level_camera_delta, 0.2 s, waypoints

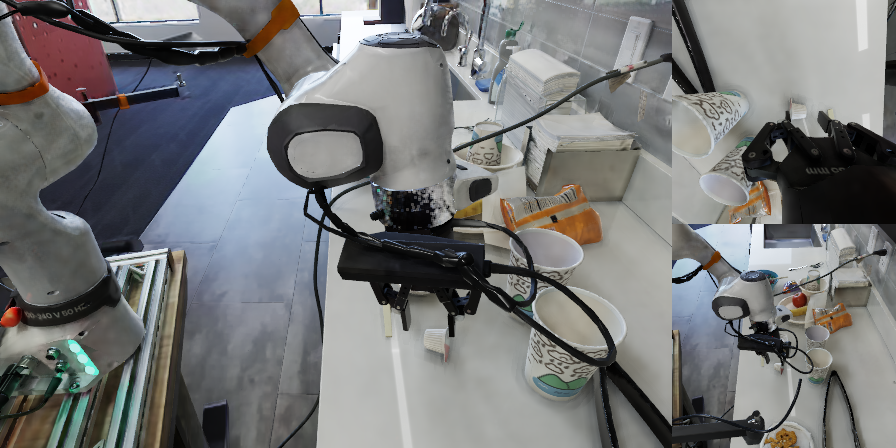R 106 406 373, 16 99 -6, -92 17 35, 55. Camera 446, -2 55 83, 100 4 0

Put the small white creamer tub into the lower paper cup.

R506509497500501500501
